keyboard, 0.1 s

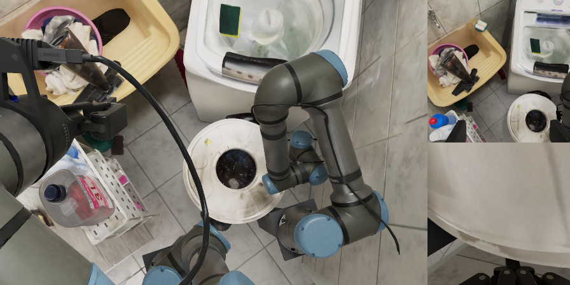R 327 1473 68, 3 89 -45, 21 43 88, 0. L -178 440 125, 1 87 49, 100 0 -4, 87. Camera 1970, 0 99 16, 100 0 0

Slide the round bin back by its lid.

R> a2
